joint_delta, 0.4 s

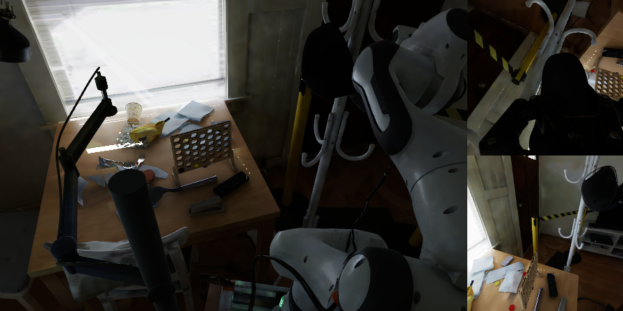R joints 7 -56 -20 -142 -1 125 -56, 397 -93 541, 62 17 -76, -61 72 -33, 56. Camera -404 153 986, 74 11 -66, 14 -99 0

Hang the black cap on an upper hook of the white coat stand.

R494464503572497392503532
